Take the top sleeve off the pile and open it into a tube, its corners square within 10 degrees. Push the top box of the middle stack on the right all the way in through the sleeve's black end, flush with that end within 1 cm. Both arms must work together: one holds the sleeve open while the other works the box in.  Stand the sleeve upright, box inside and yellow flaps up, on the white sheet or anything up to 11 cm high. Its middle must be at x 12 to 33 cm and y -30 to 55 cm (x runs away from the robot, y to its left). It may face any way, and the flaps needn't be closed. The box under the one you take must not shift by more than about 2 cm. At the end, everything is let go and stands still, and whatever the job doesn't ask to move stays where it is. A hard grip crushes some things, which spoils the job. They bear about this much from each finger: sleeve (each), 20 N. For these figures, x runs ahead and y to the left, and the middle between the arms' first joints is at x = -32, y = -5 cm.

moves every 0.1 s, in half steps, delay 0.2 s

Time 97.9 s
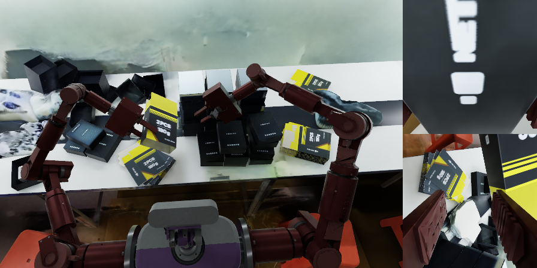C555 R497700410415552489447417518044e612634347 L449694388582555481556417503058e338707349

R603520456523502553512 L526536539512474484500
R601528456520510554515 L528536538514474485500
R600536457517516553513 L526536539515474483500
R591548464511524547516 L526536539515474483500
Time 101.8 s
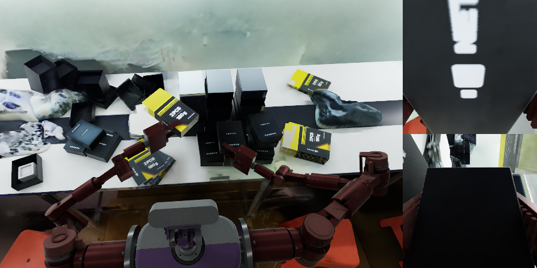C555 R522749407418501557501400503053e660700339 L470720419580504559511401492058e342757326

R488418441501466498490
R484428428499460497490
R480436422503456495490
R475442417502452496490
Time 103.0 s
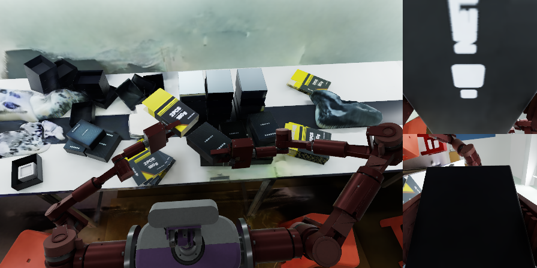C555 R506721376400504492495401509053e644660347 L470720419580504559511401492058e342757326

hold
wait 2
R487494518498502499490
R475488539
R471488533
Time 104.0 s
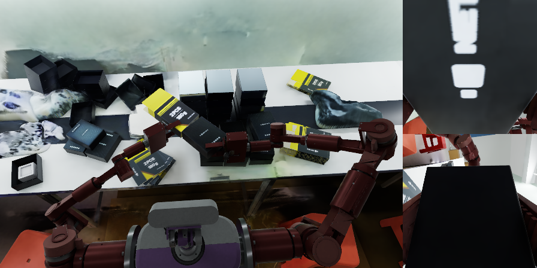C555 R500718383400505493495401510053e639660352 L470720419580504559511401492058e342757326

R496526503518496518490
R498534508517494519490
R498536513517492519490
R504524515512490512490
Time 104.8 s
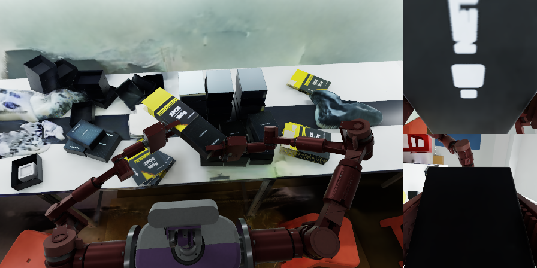C555 R500725386402490482511401493053e635676362 L470720419580504560512401491058e342757326

R489500514
R482498518
R479498521
R487498514
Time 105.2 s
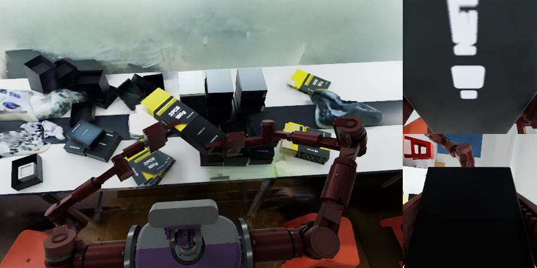C555 R498725390403491478511401492053e631675365 L469720420580504560512401491058e342757326

R496500503
hold
hold
R501500507500494500490
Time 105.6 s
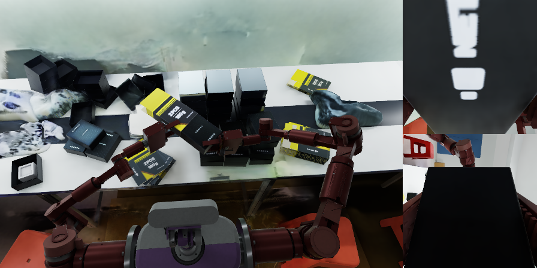C555 R496725391403491478511401492053e628676367 L469720420580504560512401491058e342757326

R504500515502488501490
R502502510502492501490
hold
R468494520
R437488543
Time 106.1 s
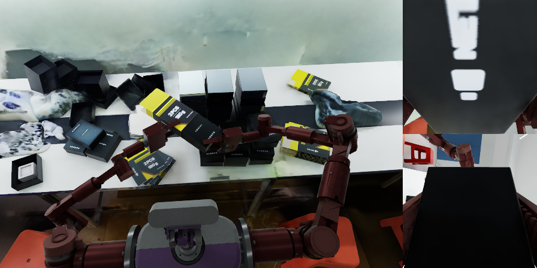C555 R497725393404491472512401491053e623677369 L469720420580504560512401491058e342757326

R428488548498502499490
R430488544
R439488539500502500490
R449490533
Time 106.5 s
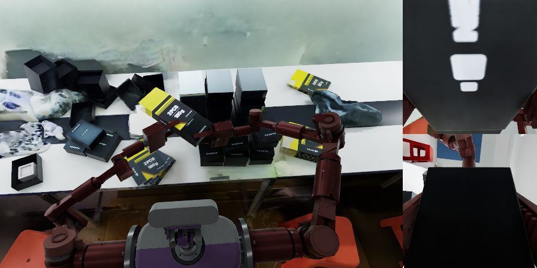C555 R483723403404491473512401492053e615678374 L469720420580504560512401491059e342757326

R473496516499500502516
R492500503499500502516
R500500500500500500507
hold
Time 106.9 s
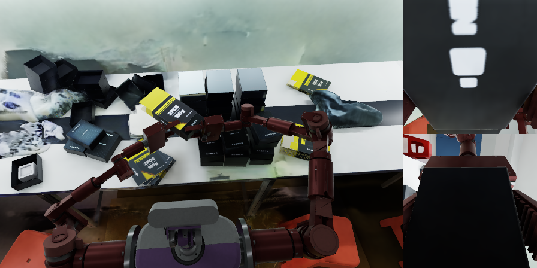C555 R476721408404490474512401492070e608679376 L470721419580505560512401492058e342757326

hold
hold
hold
R527506480
R554512462
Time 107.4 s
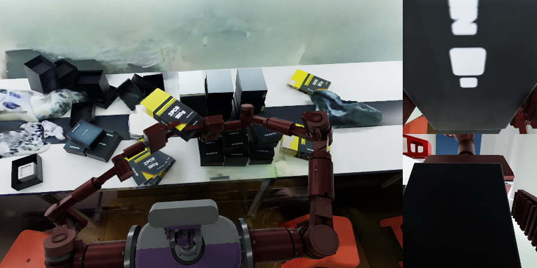C555 R476721408404490474512401492068e610679376 L470721419580505560512401492058e342757326

R550510464
R539506474
R519504487500502500460
R505502498500500500460
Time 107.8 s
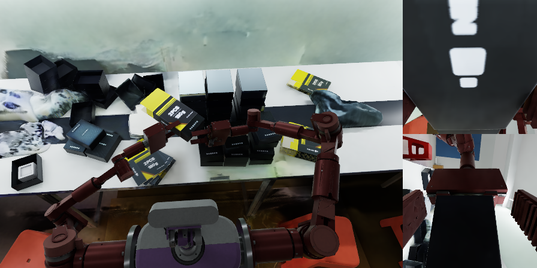C555 R486723400404490474512401492068e616678373 L470721419580505560512401492058e342757326

R500500500500500500481
R500500500500500500494
hold
hold
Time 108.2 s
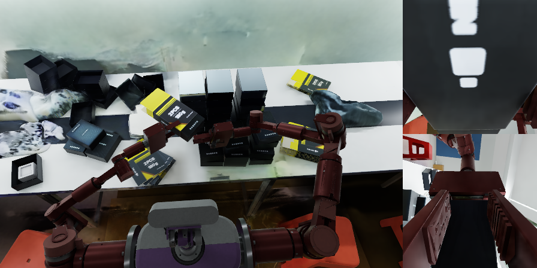C555 R487724400404490475512401492027e618678372 L470721419580505560512401492058e342757326

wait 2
R489496508
R477496516
R468496520
R466494524
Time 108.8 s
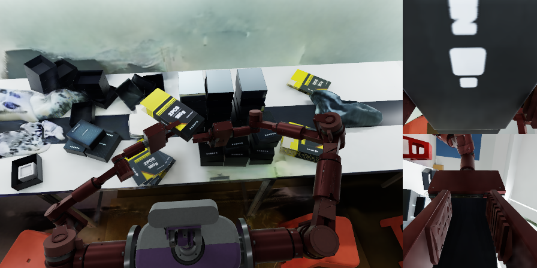C555 R485722402404490475512401491027e616678373 L470721419580505560512401492058e342757326

R465494523
R465494523
R471496519
R480496515
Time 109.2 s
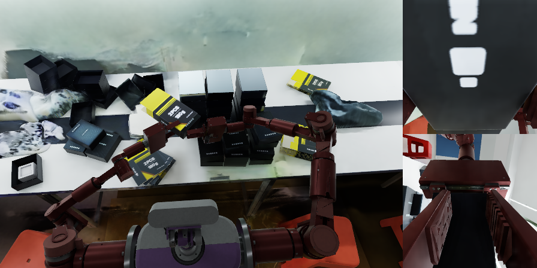C555 R477721407404490474512401491026e609679376 L469721419580505560512401492058e342757326

R490498506
hold
hold
hold
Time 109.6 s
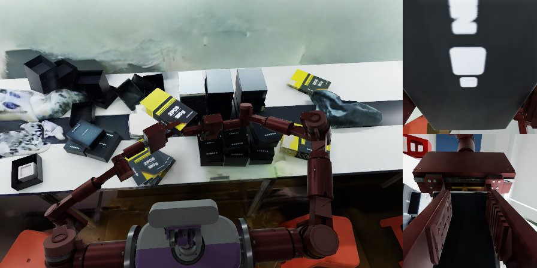C555 R475720409404490474512401491026e607680377 L469721419580505560512401492058e340757325

R522500495 L477508502498500504500
R544498492 L452516503497500505500
R565498489 L444556502491498518500
R578498486 L440594500484498532500
R577498488 L457610497484498534500
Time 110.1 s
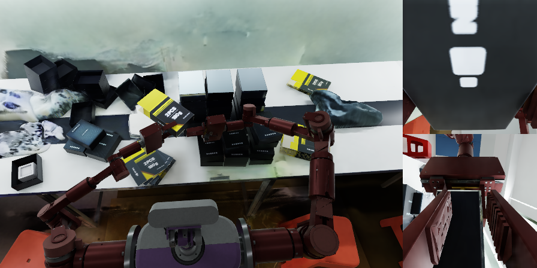C555 R483721407404490475512401492026e612679375 L462726419579512560518402495058e335752323

R574496489 L472614498485498531500e495500493
R562496490 L485616495487498527500e510520494
R550498493 L492618494487498523500
R527500495 L495620496490498517500
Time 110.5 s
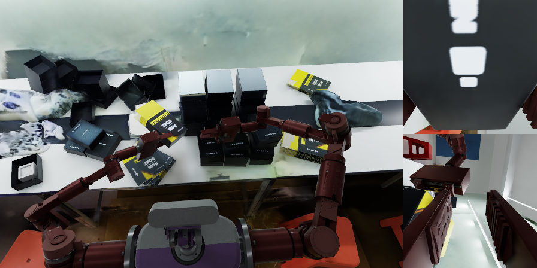C555 R498720405404490475512401492026e622676370 L455752418573538558542409507058e329748321

R507500499 L497618496493498514500
L497592496496500509500
L499562497
L507528495506500510500e520534485
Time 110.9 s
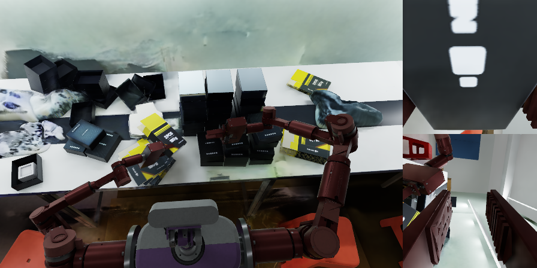C555 R502720404404490475512401492026e625675368 L454776417568549555551415512058e332753319

L512508488515500519500e529538490
L522502482526500528500
L526506477533500538500
L530510475537500542500
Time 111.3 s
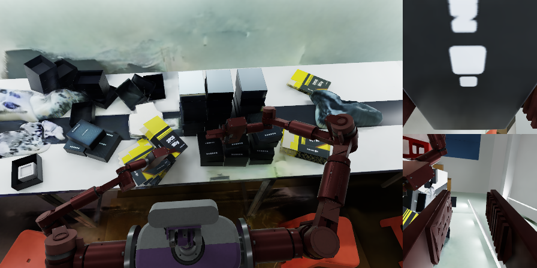C555 R502720404404490475512401492026e625675368 L456779416560550562563422502058e337759317

L530514475539500543500
L530518475538500545500
L529526476538500545500e561544489
L526530477537500542500e555542482
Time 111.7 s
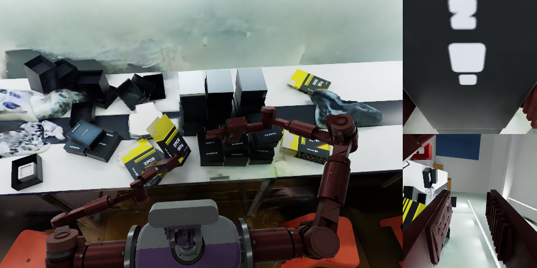C555 R502720404404490475512401492026e625675368 L463781410544547576585450482058e348768317

L524532478536498542500
L518532482531498537500
L515530487527500531500
L508522493518500522500
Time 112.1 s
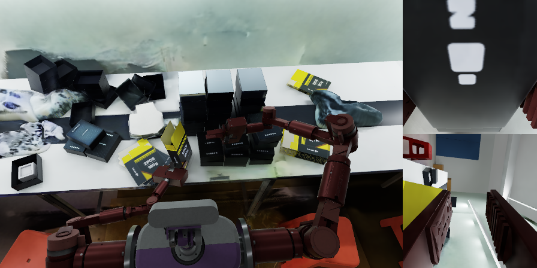C555 R502720404404490475512401492026e625675368 L468787406530536588595485473058e357774315

L503518495511500514500
L501510498506500505500
L500504500
L500502500500498500520
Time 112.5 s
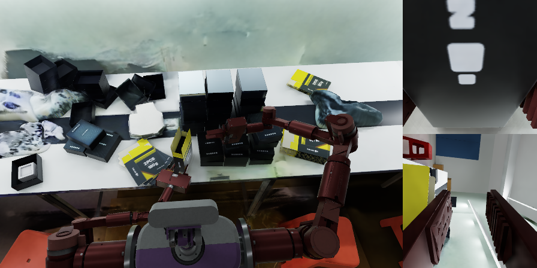C555 R502720404404490475512401492026e625675368 L469791405526530592596500473058e360776315

L497500501500500500520
L497500501500500500505
Le504506491
Le503506493
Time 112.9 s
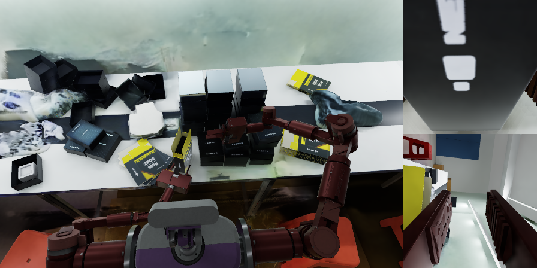C555 R502720404404490475512401492026e625675368 L469791405526530592596500473078e361776315

hold
L494494484
L491490467
L488486452
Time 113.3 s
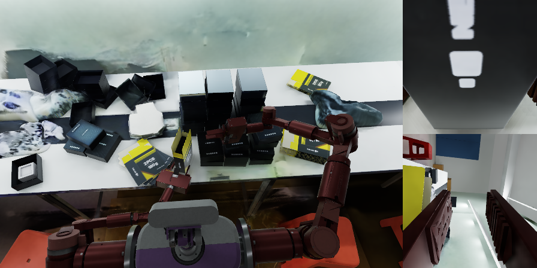C555 R502720404404490475512401492026e625675368 L469790404526530592596500473078e360777313

L482480440
L485486453
L491492469
L496496485
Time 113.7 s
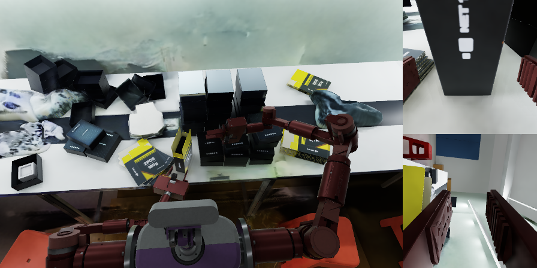C555 R502720404404490475512401492026e625675368 L466786393526530592596499473078e358778308

Le502508483
Le502506486
hold
hold
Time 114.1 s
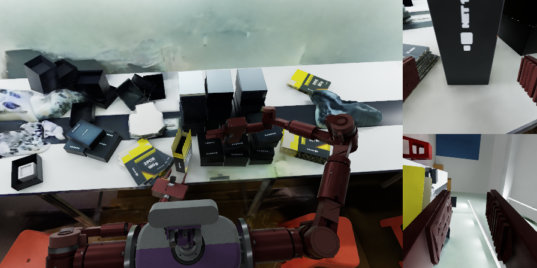C555 R502720404404490475512401492026e625675368 L465786391526531592596500473078e357778306

hold
hold
hold
hold
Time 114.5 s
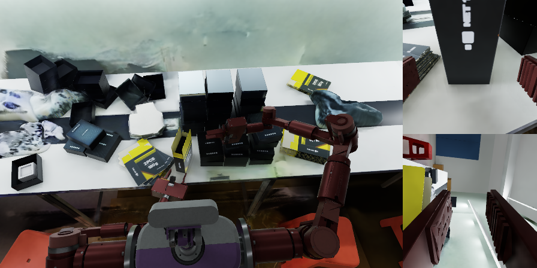C555 R502720404404490475512401492026e625675368 L465786391526531592596500473078e357779305

hold
hold
hold
hold
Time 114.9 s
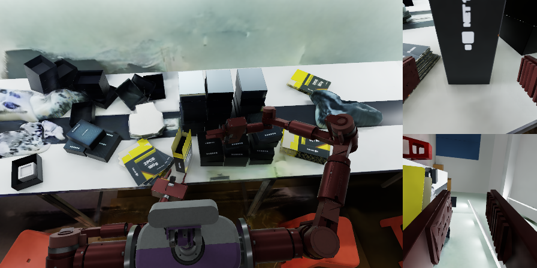C555 R502720404404490475512401492026e625675368 L465786391526531592596500473078e357779305

hold
hold
hold
hold
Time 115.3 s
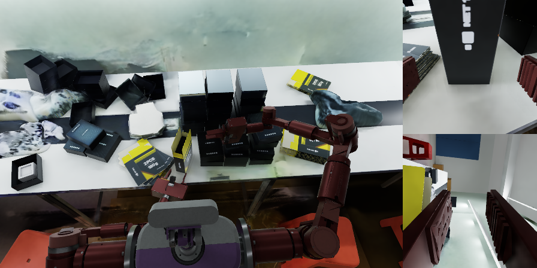C555 R502720404404490475512401492026e625675368 L465786391526531592596500473078e357779305

done
